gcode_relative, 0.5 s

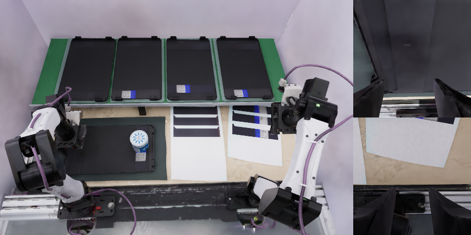R 179 -370 224, 43 -1 -90, -2 -100 0, 41. L 203 370 43, 0 -2 -100, -2 -100 2, 60. Camera -180 19 963, 49 -6 -87, -6 -100 3

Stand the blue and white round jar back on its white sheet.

T1 G91 G1 X0.0 Y0.0 Z0.0 A0.0 B0.0 C0.0 S40.1
T2 G91 G1 X7.2 Y-103.3 Z47.2 A0.5 B-14.5 C6.5 S89.6
